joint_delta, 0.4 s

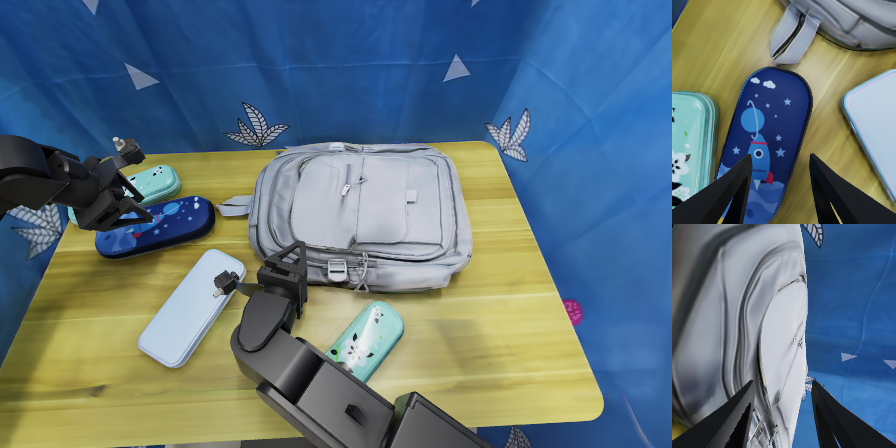R joints 2 -11 56 -84 81 8 72, 430 92 81, 92 -24 -30, 29 -7 95, 43. L joints 13 -52 -11 87 50 -50 -67, 501 371 122, 27 -28 -92, -82 -57 -7, 45. Torso joints 58. Base. Camera 217 24 558, 50 1 -87, 1 -100 -1

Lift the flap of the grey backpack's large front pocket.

R498500498503499500500501 L620496399401502377431501 B500500500
